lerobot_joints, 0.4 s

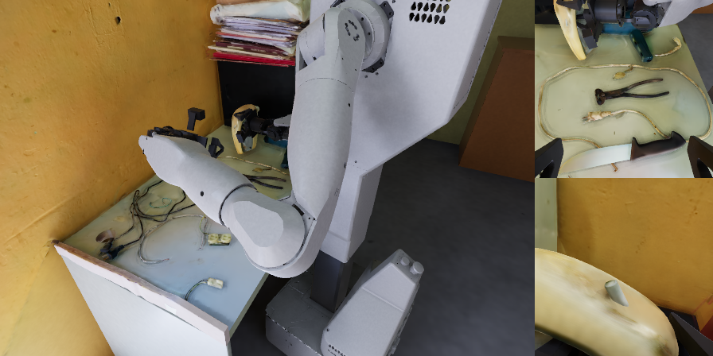R joints -2 -26 44 104 89 -43 16, 556 -61 170, 100 1 -10, 9 27 96, 58. L joints -37 49 25 -121 26 10 74, 332 302 281, 15 -87 -47, -98 -17 1, 89. Camera -353 864 770, 52 -64 -57, -78 -63 0
{"right_j1.pos": -2.4, "right_j2.pos": -25.8, "right_j3.pos": 43.9, "right_j4.pos": 104.0, "right_j5.pos": 89.2, "right_j6.pos": -42.9, "right_j7.pos": 16.5, "right_grip.pos": 65, "left_j1.pos": -37.0, "left_j2.pos": 49.2, "left_j3.pos": 25.5, "left_j4.pos": -121.2, "left_j5.pos": 26.3, "left_j6.pos": 10.3, "left_j7.pos": 74.2, "left_grip.pos": 99}

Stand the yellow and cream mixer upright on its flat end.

{"right_j1.pos": 1.7, "right_j2.pos": -20.8, "right_j3.pos": 38.9, "right_j4.pos": 101.1, "right_j5.pos": 92.7, "right_j6.pos": -40.5, "right_j7.pos": 7.6, "right_grip.pos": 33, "left_j1.pos": -37.0, "left_j2.pos": 49.2, "left_j3.pos": 25.5, "left_j4.pos": -121.2, "left_j5.pos": 26.3, "left_j6.pos": 10.3, "left_j7.pos": 74.2, "left_grip.pos": 99}
